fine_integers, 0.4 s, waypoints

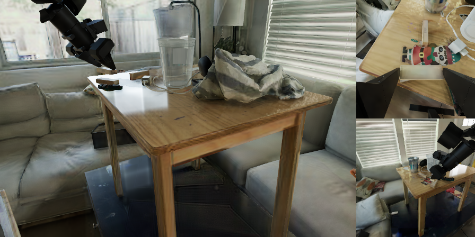R 424 244 60, 61 6 -79, 10 -99 1, 71. Camera 108 -440 182, 62 68 -39, 74 -68 -1
42378,24368,6045,-29463,-1560,-9999,7134

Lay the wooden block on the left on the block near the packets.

41548,24451,5871,-29327,-1644,-10208,3785
